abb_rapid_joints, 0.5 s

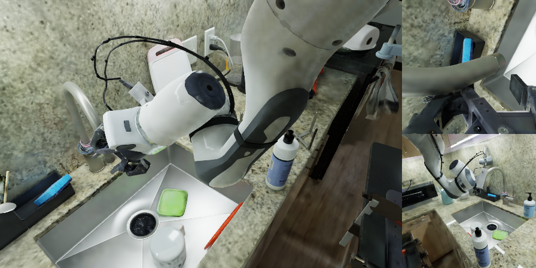R joints 20 50 -17 -104 -33 203 -53, 763 158 358, 70 16 -69, -68 -16 -72, 50. Camera 369 401 795, 37 -66 -65, -87 -49 0
MoveAbsJ [20.3,49.7,-17.3,-103.7,-33.2,202.7,-53.3], vmax, fine, tool0;
g_MoveTo 50.0;

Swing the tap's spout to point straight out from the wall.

MoveAbsJ [21.5,48.7,-19.1,-107.0,-28.0,204.8,-56.5], vmax, fine, tool0;
